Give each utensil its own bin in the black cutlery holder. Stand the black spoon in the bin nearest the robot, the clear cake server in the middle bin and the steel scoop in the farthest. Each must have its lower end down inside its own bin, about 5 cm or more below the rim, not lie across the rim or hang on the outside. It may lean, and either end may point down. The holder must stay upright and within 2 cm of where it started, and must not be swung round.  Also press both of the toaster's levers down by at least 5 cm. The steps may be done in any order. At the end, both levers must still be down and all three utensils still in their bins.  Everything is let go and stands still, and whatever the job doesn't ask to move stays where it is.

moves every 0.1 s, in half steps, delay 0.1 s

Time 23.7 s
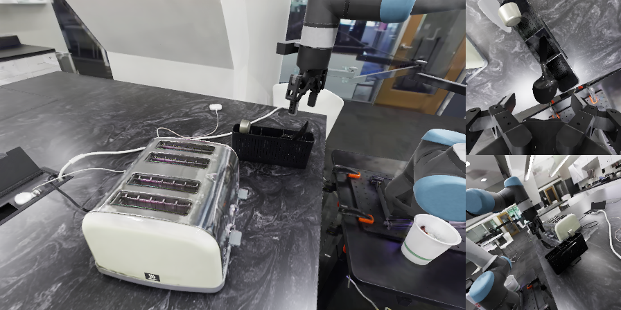C535 R549563391500600500573500568085

hold
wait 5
R500516500
R500532500
R502564501
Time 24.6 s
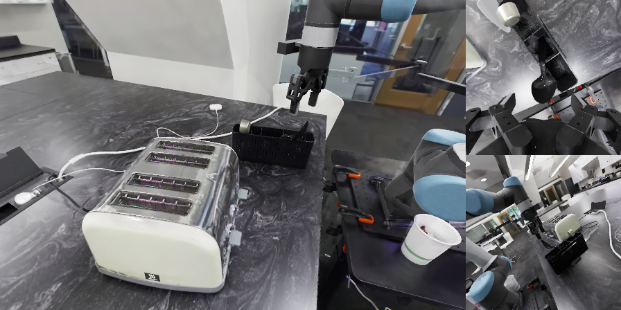C535 R549563391500600500573500568085

R501590503
R501594503
R499592502
R499578502
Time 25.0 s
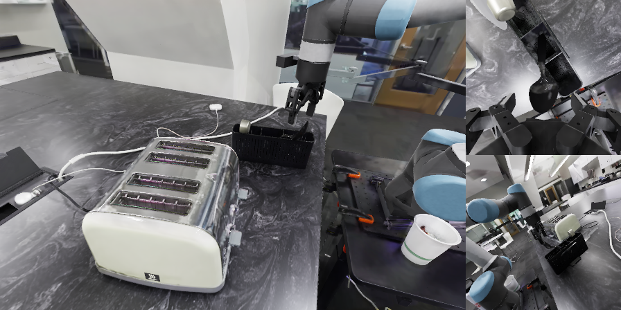C535 R550573391500600500573500568085

R499566502
R499546502499500502460
R499530502499500502460
R499518502500500500460
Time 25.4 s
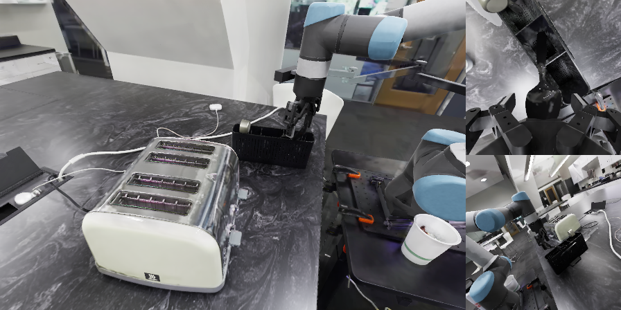C535 R550580391500600500573500568085

R499510502
R497504501500500500460
R497502501500500500460
R497500501500500500460
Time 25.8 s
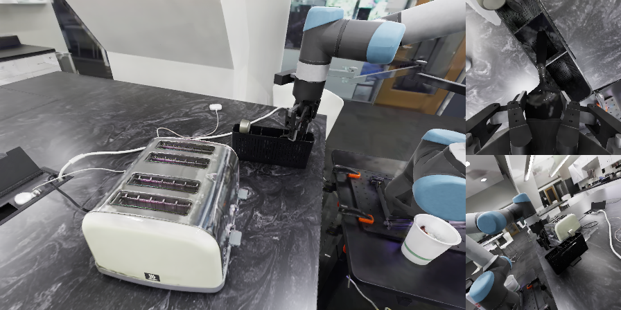C535 R550581391500600500573500568050

R500500500500500500460
R500500500500500500460
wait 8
R500486500497500497490
R497474501494500493490
R495444502489500489490
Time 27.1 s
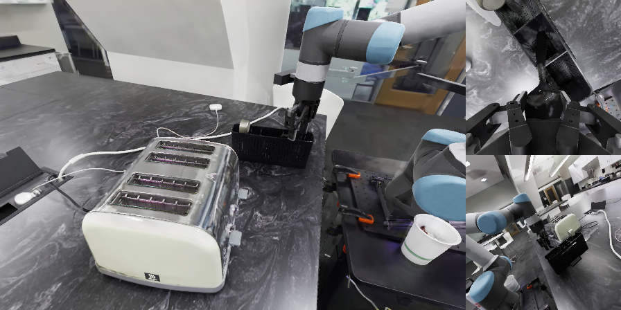C535 R550581391501600500573500568050

R492420503485500485490
R493390506480500481490
R493366506475498477490
R495348507474498474490
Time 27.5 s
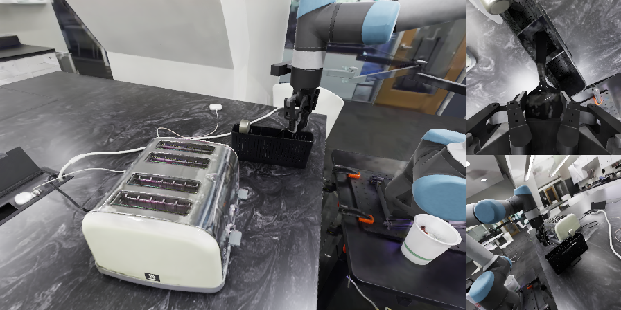C535 R549571391508599493573499568050

R497338507472496473490
R508342507472496473490
R519350506473494476490
R554388500480494481490
